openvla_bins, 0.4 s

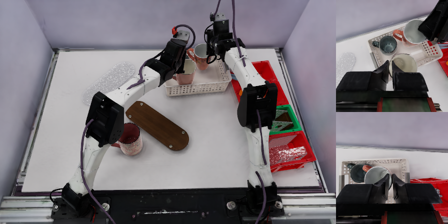R 187 -274 1096, -6 -37 93, 100 -5 5, 8. L 43 -202 1049, 25 -44 86, 96 23 -15, 10. Camera 946, 0 -52 -86

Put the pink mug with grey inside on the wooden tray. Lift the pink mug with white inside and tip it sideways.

126 123 105 135 126 127 0 119 125 103 132 131 127 0
